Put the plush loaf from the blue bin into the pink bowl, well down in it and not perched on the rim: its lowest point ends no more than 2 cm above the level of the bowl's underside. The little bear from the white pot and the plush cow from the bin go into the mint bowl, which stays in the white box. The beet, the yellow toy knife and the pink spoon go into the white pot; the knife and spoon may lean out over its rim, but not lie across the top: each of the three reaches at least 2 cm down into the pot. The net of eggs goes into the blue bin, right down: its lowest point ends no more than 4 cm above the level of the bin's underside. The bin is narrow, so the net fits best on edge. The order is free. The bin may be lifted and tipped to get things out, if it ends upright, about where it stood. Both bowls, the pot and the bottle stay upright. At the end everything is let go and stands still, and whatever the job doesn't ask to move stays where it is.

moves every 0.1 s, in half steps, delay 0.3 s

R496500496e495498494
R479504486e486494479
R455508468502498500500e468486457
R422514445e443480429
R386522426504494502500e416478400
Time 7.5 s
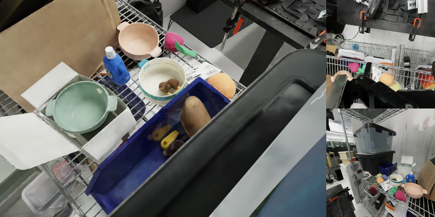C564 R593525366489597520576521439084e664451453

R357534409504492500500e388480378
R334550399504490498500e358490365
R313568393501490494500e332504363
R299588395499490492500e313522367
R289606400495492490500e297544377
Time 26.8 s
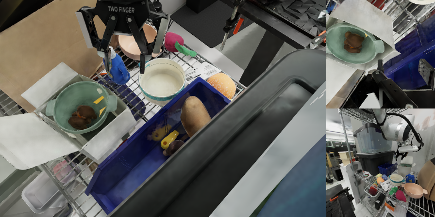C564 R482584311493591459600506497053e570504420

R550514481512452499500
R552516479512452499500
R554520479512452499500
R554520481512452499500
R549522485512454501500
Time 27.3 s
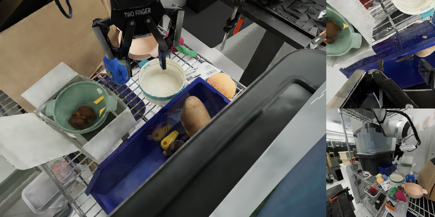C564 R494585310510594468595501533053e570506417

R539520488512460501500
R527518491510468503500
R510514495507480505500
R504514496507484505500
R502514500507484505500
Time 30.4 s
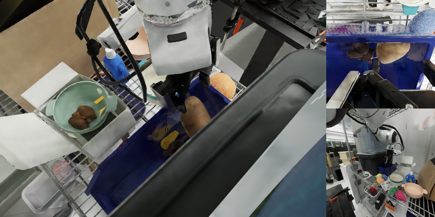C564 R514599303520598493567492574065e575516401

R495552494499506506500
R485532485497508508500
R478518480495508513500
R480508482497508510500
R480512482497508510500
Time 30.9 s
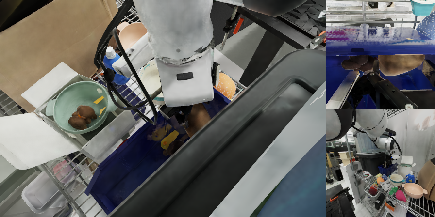C564 R516612301519598493567492573065e575521398

R482516484497508510500
R482520484497506510500
R487524489499506508500
R491524495501506506500
R492524499500506504500
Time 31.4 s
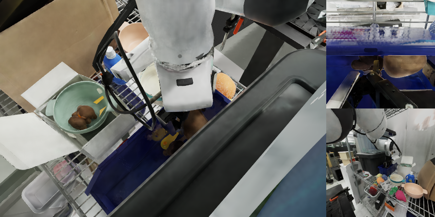C564 R513614298514598490569498573065e575523398

R492524499500506504500
R492522499500506504500
R492518499500506504500
R494512499500506504500
R492508499500506504500
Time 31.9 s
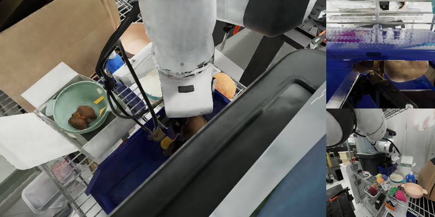C564 R513617297513599489569499573065e575524397

R492506499500506504500
R492506499502506502500
R494506501502506502500
R496504500
hold
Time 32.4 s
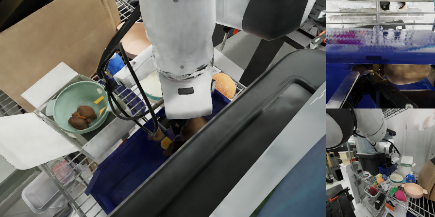C564 R513619297512599489569500573065e575525397

hold
hold
R500500500498500500460
R500500498498500500460
R502500500500500500460
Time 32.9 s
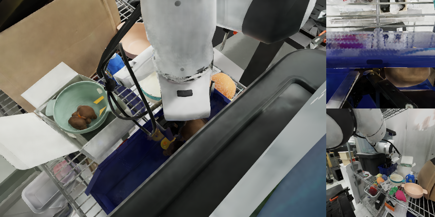C564 R512619297511599490570500571065e576525396

R504500502500500498460
R504500502500500498460
R504500502500500498460
R504500502500500498460
hold
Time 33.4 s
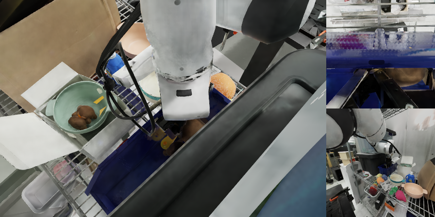C564 R512619297510599489571500571049e576525396

hold
hold
hold
hold
hold
hold
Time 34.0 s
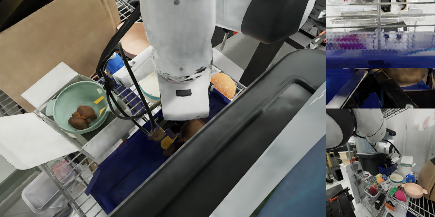C564 R512619297511599489571500571049e576525397

hold
R502464502
R502428500
R502392502
R507366505
R506346520
R505338534
R499340552
R496344565506500501490
R488388582508500503490
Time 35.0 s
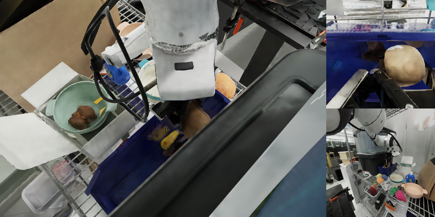C564 R511601296511599487571502571049e576516399

R483430594510500503490
R479464600511500505490
R489482577508500503490
R487490574508498503490
R481492572507498505490
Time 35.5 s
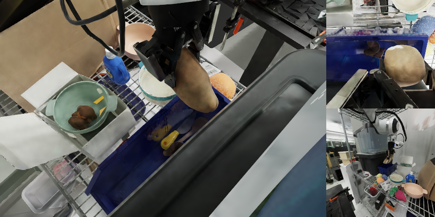C564 R506579307509599489572501569049e575502407

R471492579507498509490
R474490567505496510490
R469492571505496512490
R465496576507494511490
R458498584507494513490
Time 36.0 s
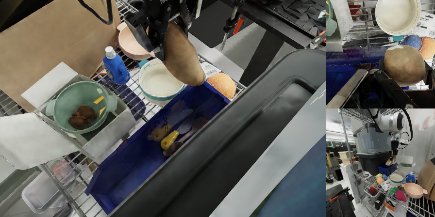C564 R502580321509599493574498567049e574497415

R462498568507494513490
R459500572507494513490
R457502574509494515490
R450504581509494515490
R458500566507494513490
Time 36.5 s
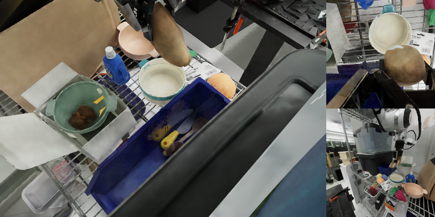C564 R496582335507600495575498566049e573494423

R456502568507494513490
R455504571507492513490
R449508579509492515490
R458502564507492513490
R456504566507494513490
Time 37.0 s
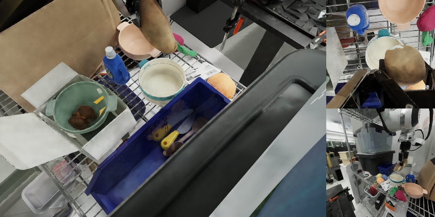C564 R489586348504600499576498565049e572493429

R454504569507494513490
R447506577509492513490
R456502562507492511490
R459518556507492511490
R463536550507492511490
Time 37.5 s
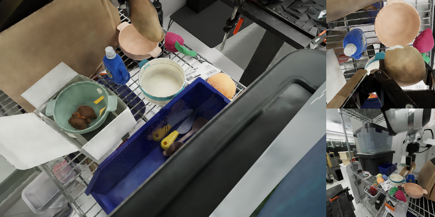C564 R483590360501600501577498564049e572493433

R466542541505492512490
R474558525503492510490
R479562508501492508490
R484562500501492506490
R483542494501492506490
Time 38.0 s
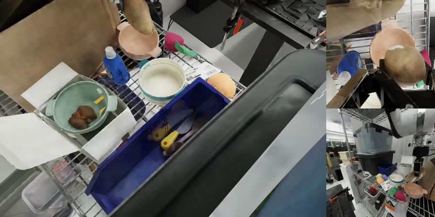C564 R477596371499600505577498563049e571495436

R481534492501492508490
R481526490503492508490
R481524490503494508490
R481524490503494508490
R479520490501494508490
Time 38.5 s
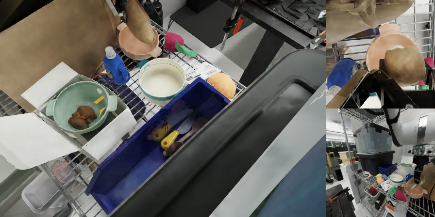C564 R478607373499600504577498564049e569499436

R477518490501496508490
R477516490501496508490
R477516490503496508490
R477514490503496508490
R477508488503496508490
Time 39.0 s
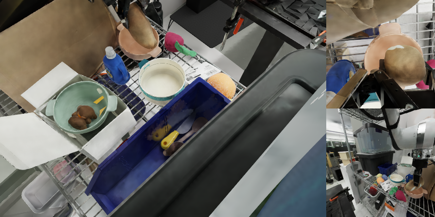C564 R478612373499600504576498565049e568501436

R475502488501496508490
R473498489501496510490
R473496491501496510490
R475498490503496508490
R475498490503496508490
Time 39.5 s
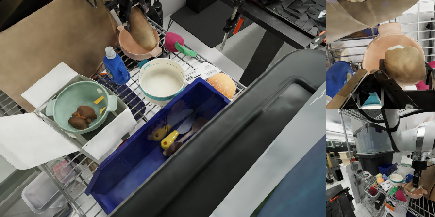C564 R478614373499600504576498565049e568502436

R479498490503498506490
R485500491
R492500497
R496500500
hold
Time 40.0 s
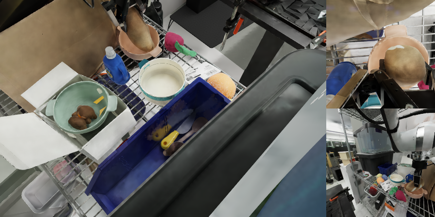C564 R476614372496600505575499566049e567503435

hold
hold
hold
hold
hold
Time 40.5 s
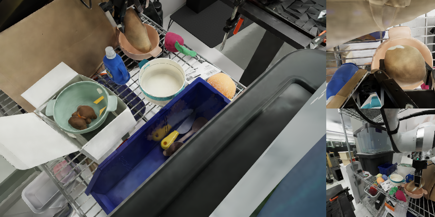C564 R475614371495600505575500566049e567504434

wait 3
R504500502500500500525
R504500502500500500525
R504500502500500500525
R504500502500500500518
R504500502500500500508
hold
hold
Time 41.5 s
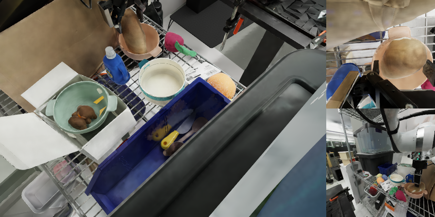C564 R475614371495600505575500566069e567504434

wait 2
R500496502
R500496502
R500496502
R502458498
R505418493
R518388474498498500500
R532374459496498498500
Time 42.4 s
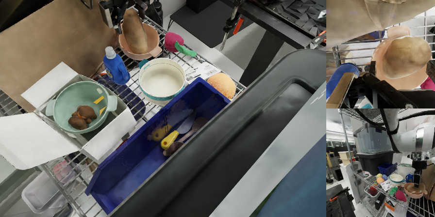C564 R475614371495600506575500566073e567503434

R546400439494498497500
R555432428491500495500
R559460422489500493500
R545482441491500493500
R542488436489500495500
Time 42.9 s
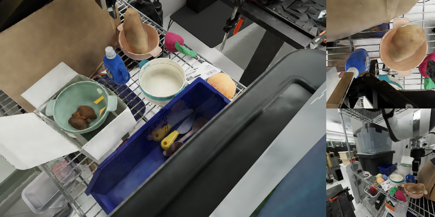C564 R476596364492600504574504567073e571495434

R539488428488500497500
R542486414486500497500
R533486427488500497500
R535484424486500499500
R534484418486500499500
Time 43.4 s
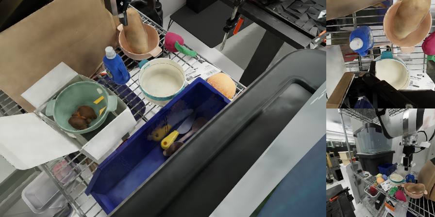C564 R484592353493600499574506567073e573492432

R540482410484500500500
R531484427486500497500
R533486425486500497500
R533488421486500499500
R535490408486500499500
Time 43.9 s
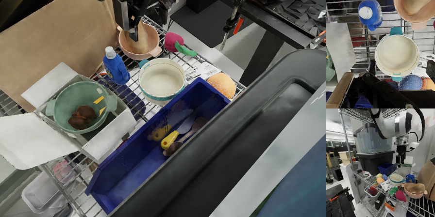C564 R491590339492599493573511568073e573491429

R529492425488500497500
R528496419488500497500
R526500413486500497500
R527504403484500498500
R518508418486500497500
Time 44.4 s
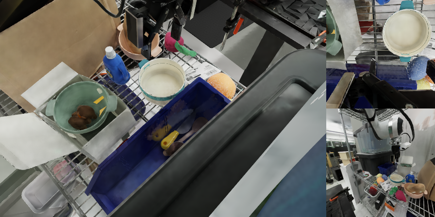C564 R498589326491599488572515568073e574491424

R516516412486500497500
R511520407486500497500
R511524401486502497500
R504524413488502497500
R498524420490502499500
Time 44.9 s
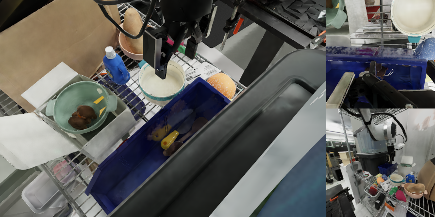C564 R504588313491598483571518568073e575492420

R493522430490502501500
R490520437492502501500
R489520443492502501500
R487518449494502501500
R483518453494502501500
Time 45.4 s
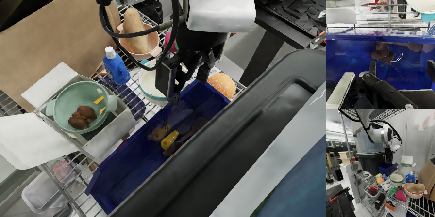C564 R509591301492597479570521568073e575496414

R484516459494502503500
R484516461494502503500
R484516463494502503500
R486516463
R485514467
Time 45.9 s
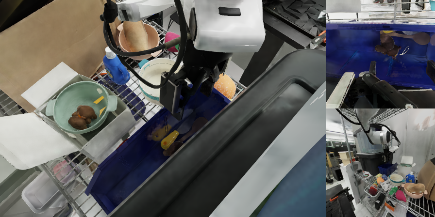C564 R511592295492597477570522568073e575499410

R483514473
R480512478
R480512480
R480512482
R482512482
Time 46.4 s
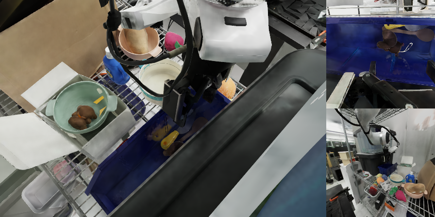C564 R512593293492597476570523568073e575501408

R484510483
R487506487
R489502493
R494498497
R498496500
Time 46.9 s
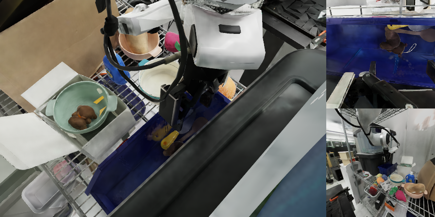C564 R510594291491597475571523567073e575503407

R500496502
R502498504
R502498504
R504498504
R504498504
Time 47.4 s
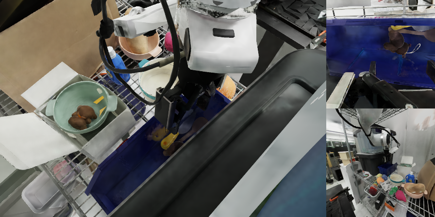C564 R509594290491596475571524566073e575504406

R504498504
R504498504
R504498504
R504498504
R484516500487494495505
R463534493475490492505
R463558489471490491500
R472576483471494489500
R490582475479496490500
R505580465485498491500
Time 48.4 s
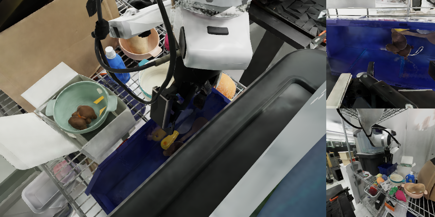C564 R506596290491595471568527568078e574506407

R512574463489500493500
R511570463491502495500
R503550470494502497500
R496548476494502499500
R492548481
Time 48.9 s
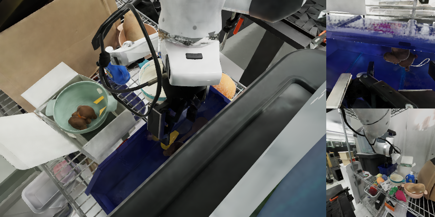C564 R506611289496593463567530568078e571516408

R492548483
R491538485
R491534485
R491530485
R491530487
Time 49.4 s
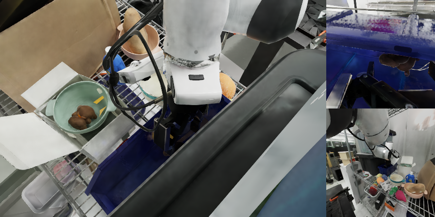C564 R508619286497592461567530567078e571522405

R491530487
R491530489
R489528489
R489528489
R489522489
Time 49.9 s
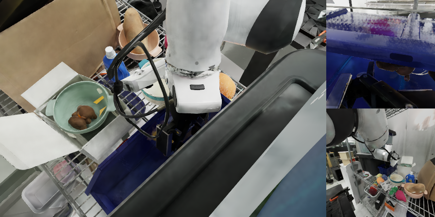C564 R509623285498592461568530567078e572525404

R489518491
R487514493
R487510493
R487510493
R487510493
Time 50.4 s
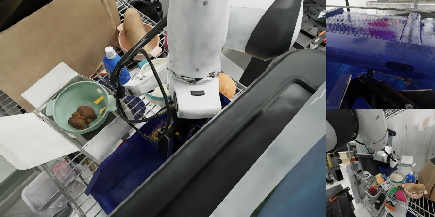C564 R510626284498592461568530567078e572528403

R489510495
R494508497
R496504498
hold
hold
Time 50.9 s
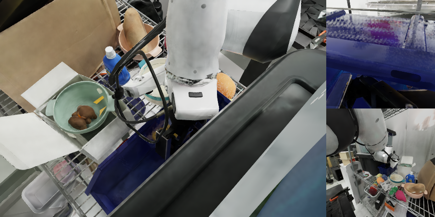C564 R509627284497592460568531566078e572529402

hold
hold
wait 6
R502498500502500500460
R502498500502500500460
R502498502502500500460
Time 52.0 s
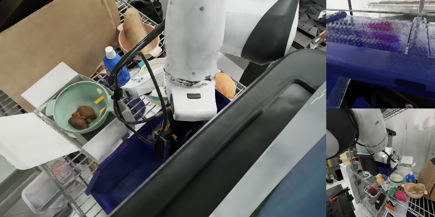C564 R508628283496592460568532566078e573530402

R500498502502500500460
R500498504502500500460
R500500504502500500460
R500500504502500500460
R500500504502500500460
